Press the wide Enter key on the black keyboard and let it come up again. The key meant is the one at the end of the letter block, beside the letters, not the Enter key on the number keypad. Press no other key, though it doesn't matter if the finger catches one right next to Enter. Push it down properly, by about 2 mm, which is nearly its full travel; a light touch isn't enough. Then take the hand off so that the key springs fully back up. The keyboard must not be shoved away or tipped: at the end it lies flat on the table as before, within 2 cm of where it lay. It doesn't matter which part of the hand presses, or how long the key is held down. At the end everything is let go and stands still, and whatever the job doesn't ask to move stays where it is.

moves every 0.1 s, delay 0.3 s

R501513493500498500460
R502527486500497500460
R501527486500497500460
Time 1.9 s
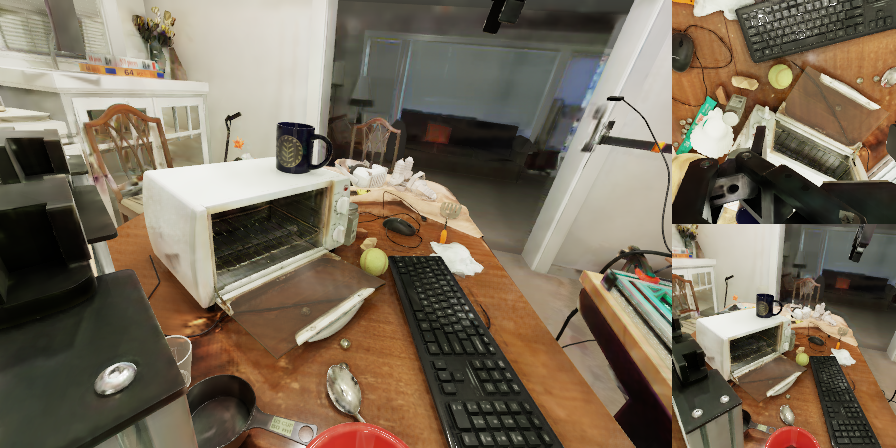C526 R553480371489599506477504403088e667406311

R501532482500496501460
R501534480500496501460
R502538477500496501460
R502529481499497501460
R502530480499497502466
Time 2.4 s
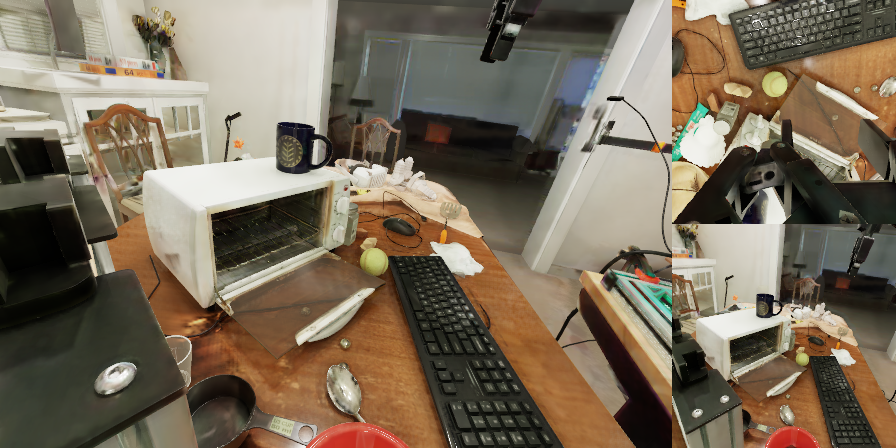C526 R554489368490599505480503402049e667406311

R501532479499497502476
R501537476499496502486
R501529480499497502500
R501531481499497502500
R500533481499497502500
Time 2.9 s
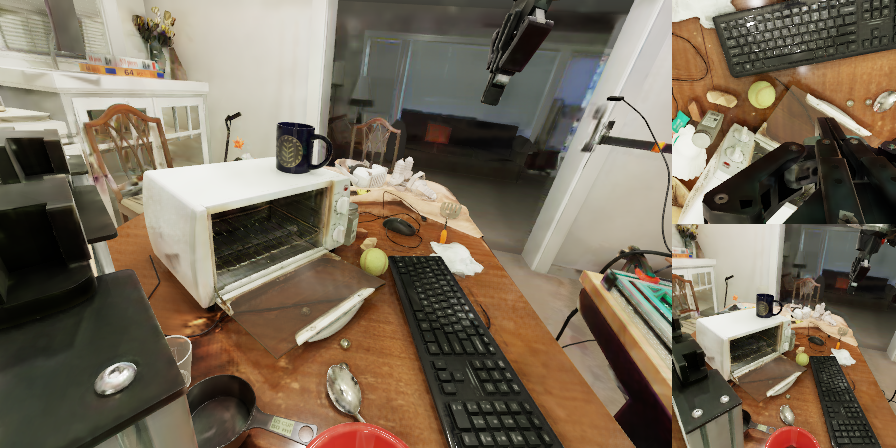C526 R554500362491599505483503401003e667406311

R500539479499497502500
R499531482499497501500
R499533482499497501500
R499534482499497501500
R499540480499497501500
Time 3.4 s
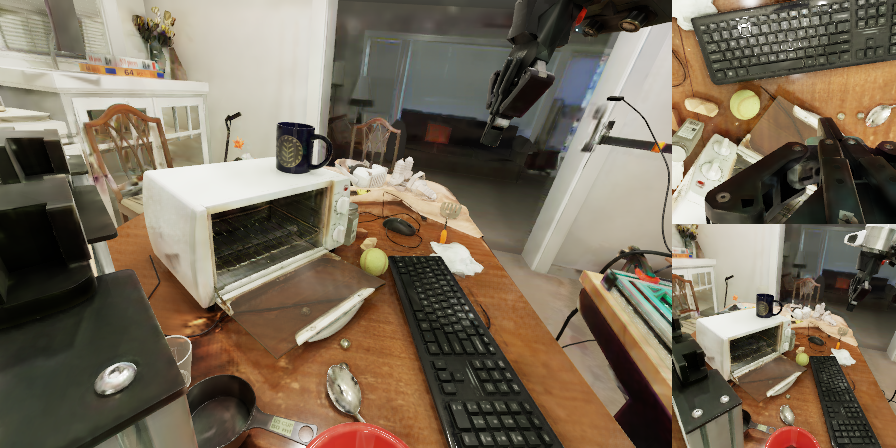C526 R555513356490599504487503401000e666406312

R499531484
R499533484499497501500
R498535483499497501500
R498541481499497501500
R499532484499497501500
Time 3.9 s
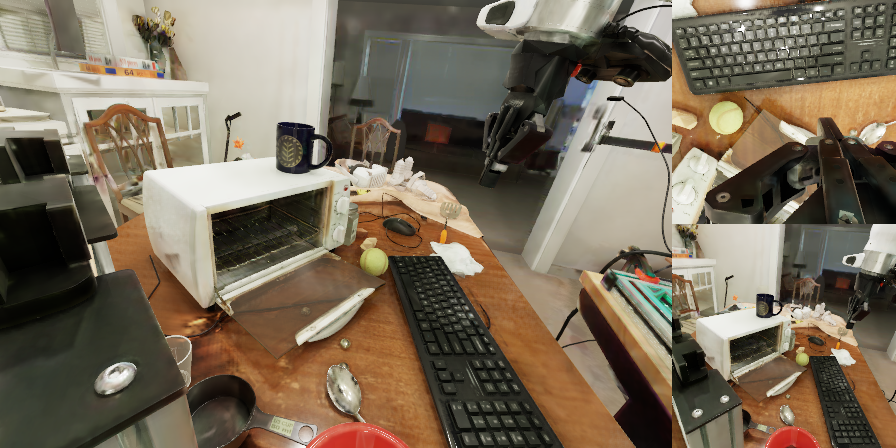C526 R556527350490599503491502400000e661405313

R499535485499497501500
R498536485499497501500
R498542484499497501500
R498533486499497500500
R498536487499497500500
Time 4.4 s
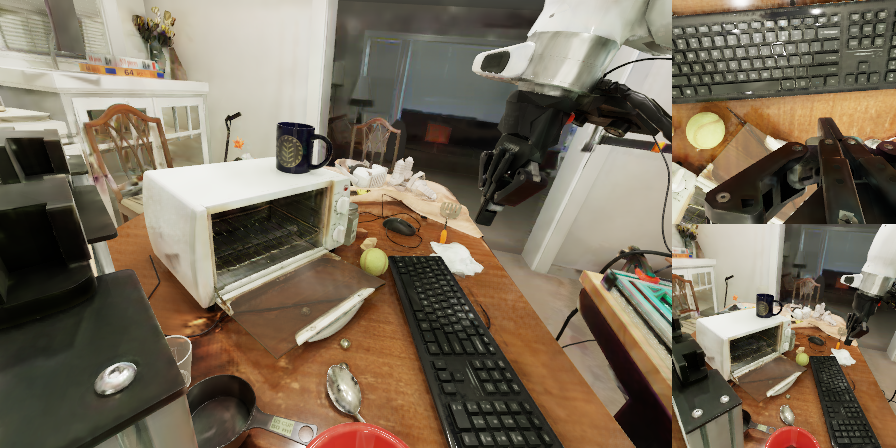C526 R557541345490599502495502400000e652405316

R497538488499496501500
R498543487499496501500
R499535489499496500500
R499537490499496500500
R497539491499496500500
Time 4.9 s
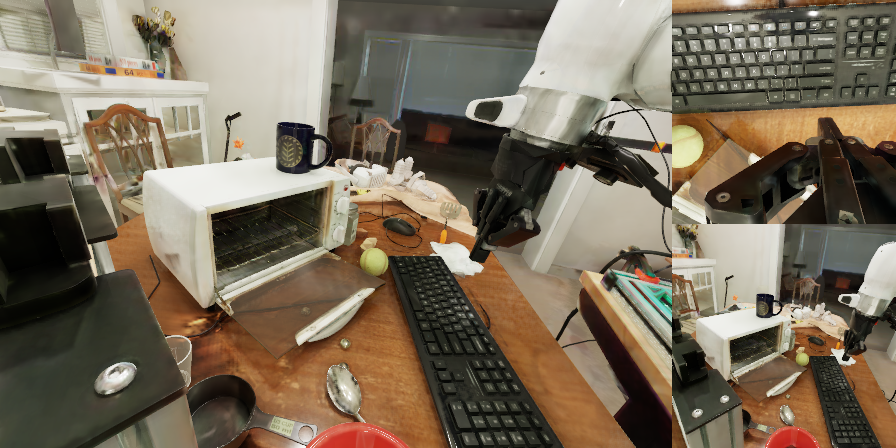C526 R557554341490599502498501400000e639406319

R496542491499496501500
R496536493499496500500
R495533496
R493528500
R492525502
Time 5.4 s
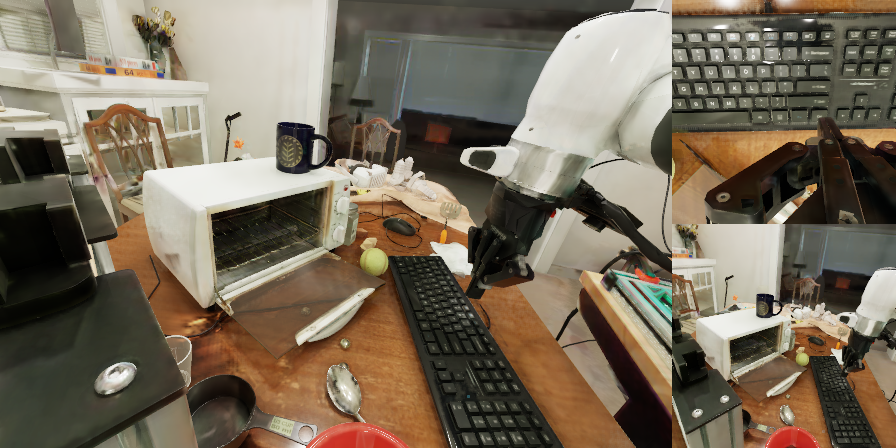C526 R559568337490599500502500400000e625410322

R493522502
R493519502
R493515502
R493513502
R493511502
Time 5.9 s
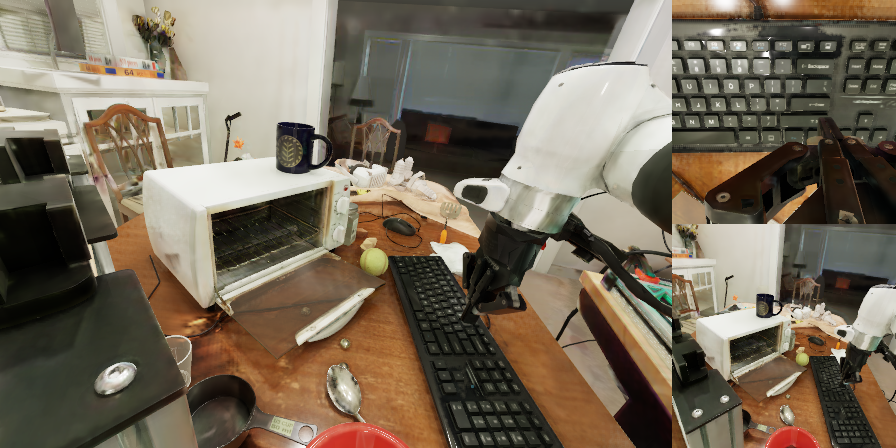C526 R559578335491600500503500400000e614416324

R493511502
R494511502
R494508502
R494505503
R494502503
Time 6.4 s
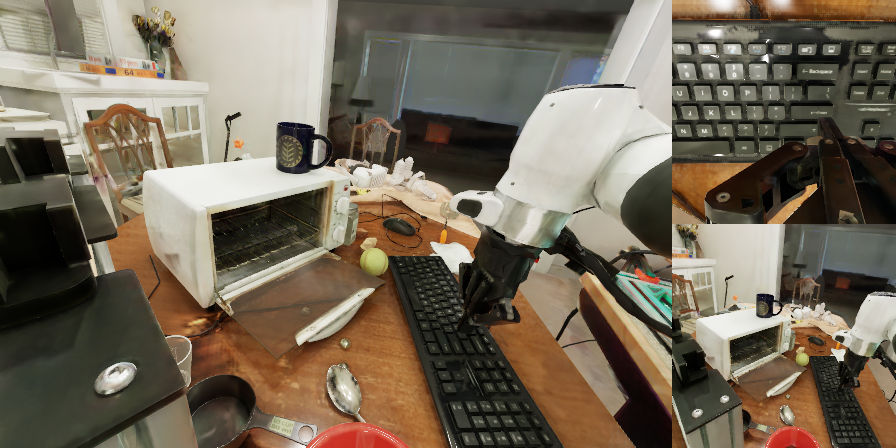C526 R559583335491600500503500400000e609419326

R494501503
R494500502
R494500502
R495500502
R497501502
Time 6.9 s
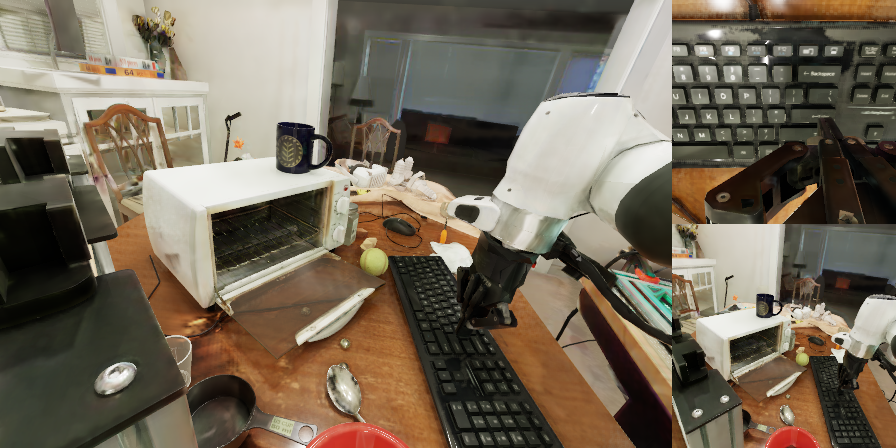C526 R559584335491600500503500400000e607420326

hold
hold
hold
hold
hold
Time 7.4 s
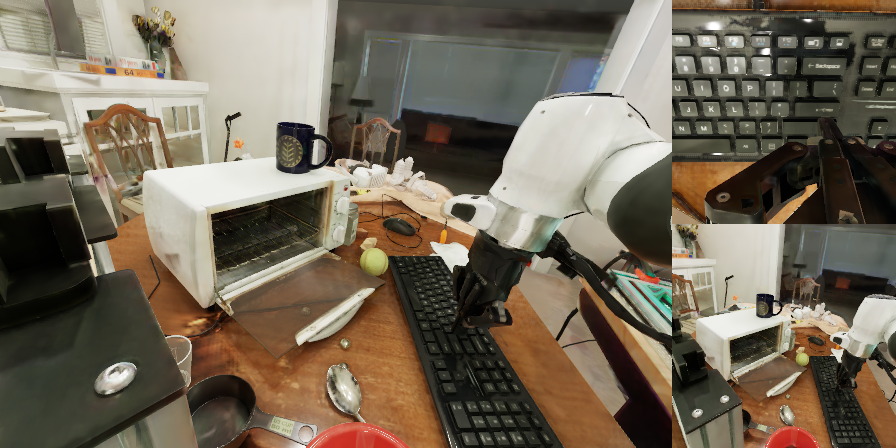C526 R557584336490599499504500400000e606421327

hold
R499501501
R497504502
R497504502
R497506502
R498508502
R499507502
R499509502
R499509502
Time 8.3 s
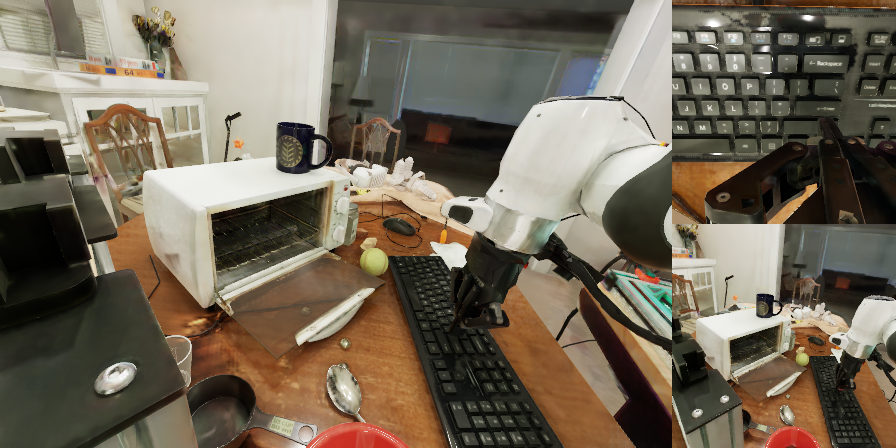C526 R556586336490599499504500400000e605422328

R499508502
R499509502
R499509502
R499508501
R500508501
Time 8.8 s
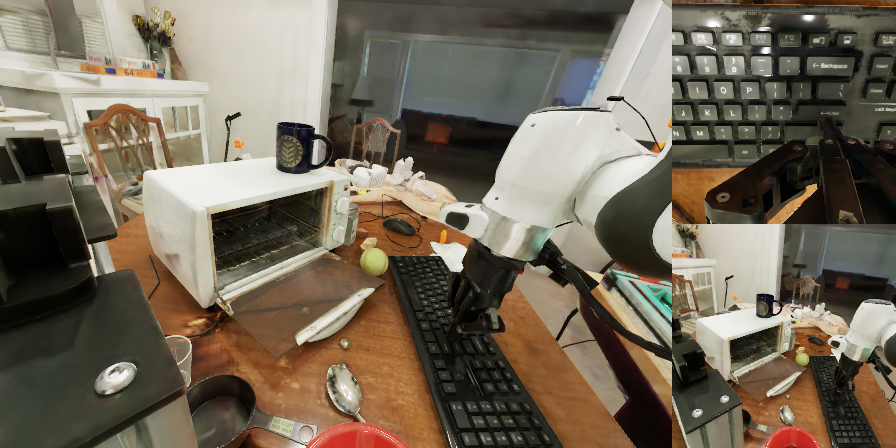C526 R556588336490599499504500400000e603424328

R500509501
R500508501
R499508501
R499509501
R500511501
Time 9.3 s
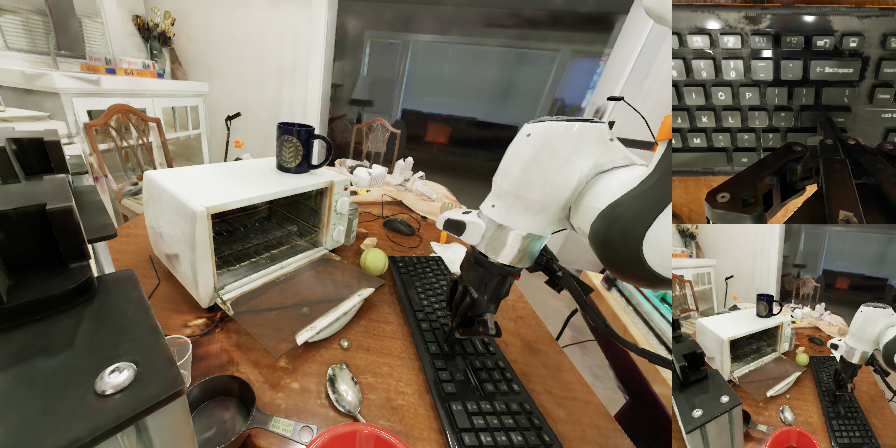C526 R556591336490599499503500400000e600426329

R500500500
R500500500500500500500
hold
hold
R500485500
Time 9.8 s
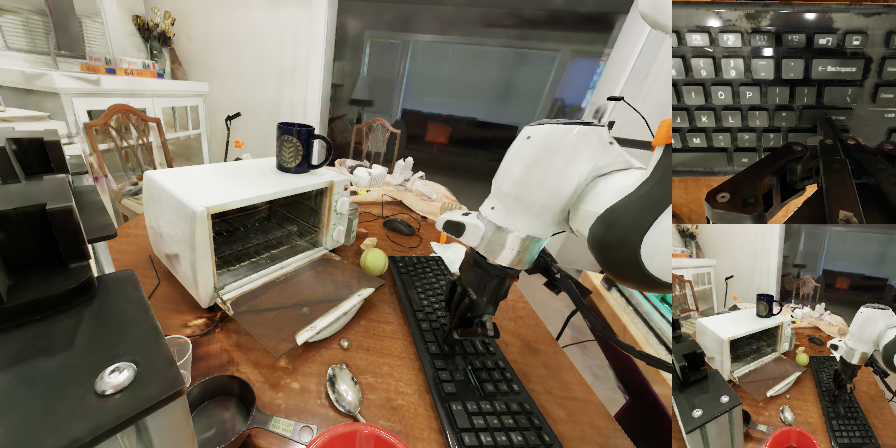C526 R556591337489599500503500400000e600426329

R500470500
R501455500500500500540
R504444499500500499540
R508441498500500499540
R512441498500500498540
R514457497500501498540
R515472496500501498540
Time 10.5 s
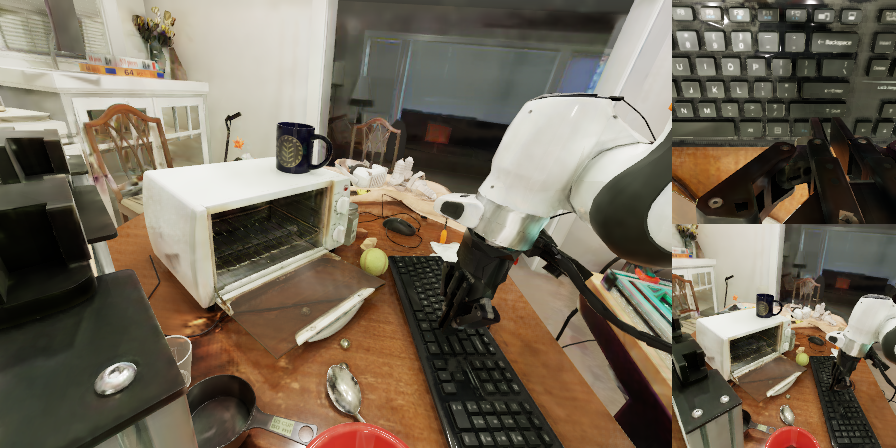C526 R552583337488599500504500400018e606421327

R515485495500501498540
R514493496500501498537
R512496496500501498528
R510496497500501498518
R508495497500501499509
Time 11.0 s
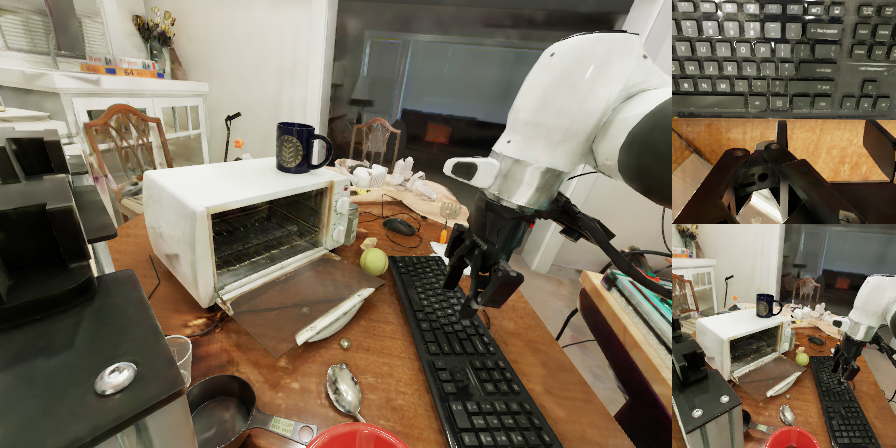C526 R553571337488599500505500400065e619413323

R505494498
R503496499
R501498500
hold
hold
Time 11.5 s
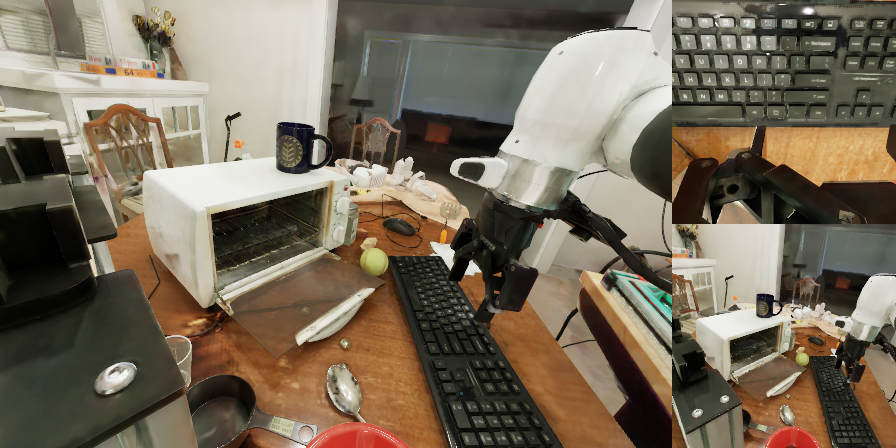C526 R556570337489599500504500400089e620412322

hold
hold
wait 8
R498501500
R498500500
R497500501
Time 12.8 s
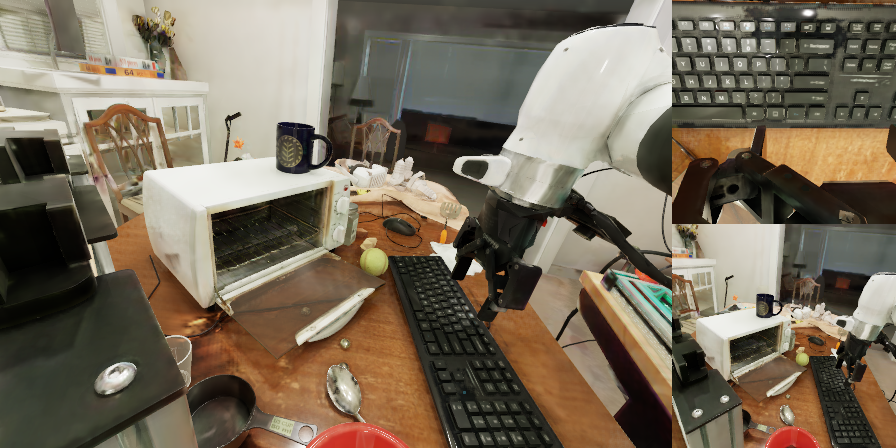C526 R556570336489599500504500400089e621412322

R497500501
R498500500
hold
hold
hold
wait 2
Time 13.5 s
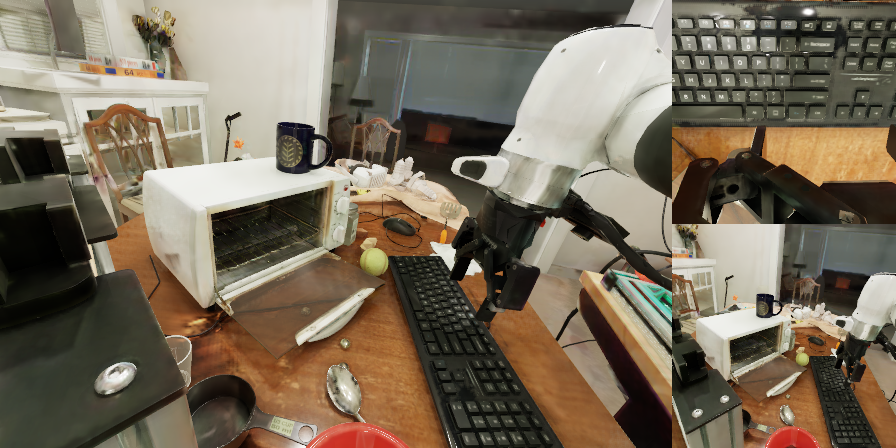C526 R556570336489599500504500400089e621412322

hold
hold
hold
hold
hold
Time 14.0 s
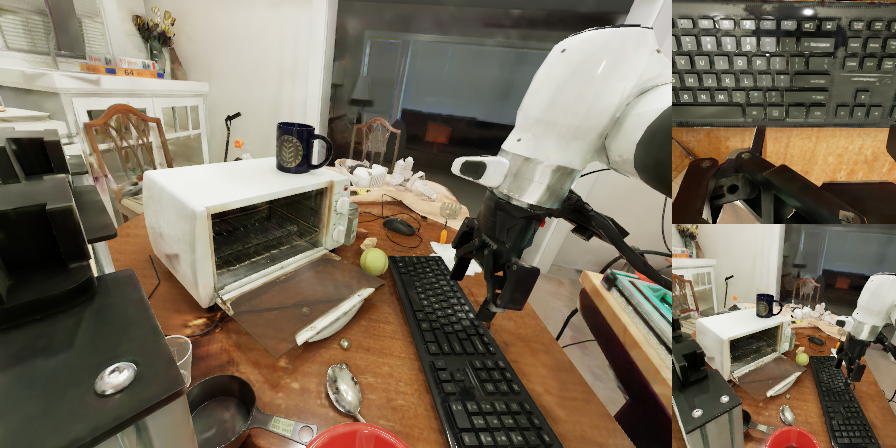C526 R556570336489599500504500400089e621412322

hold
hold
hold
hold
hold
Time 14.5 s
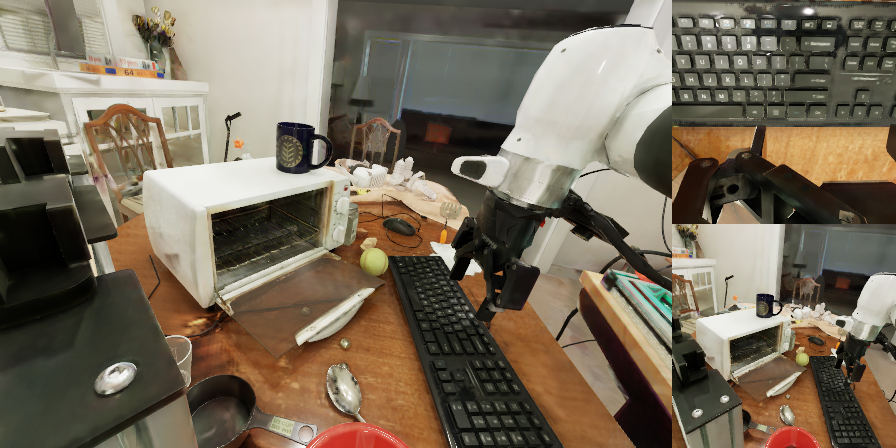C526 R556570337489599500504500400089e621412322

done
